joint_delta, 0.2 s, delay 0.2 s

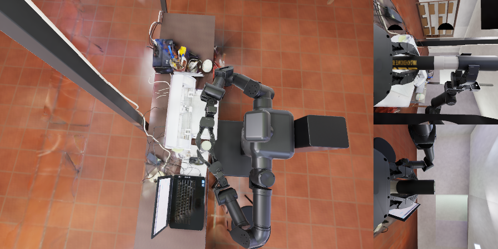R joints -34 -42 27 -141 -72 36 18, 306 107 415, 3 100 0, 100 -3 1, 48. L joints 85 90 30 -137 38 -36 16, 310 91 232, 65 -76 0, -76 -65 0, 48. Camera 399 186 1367, 2 -21 -98, -100 -8 0

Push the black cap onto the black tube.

R607495525509627439565458 L500500500500499500500457
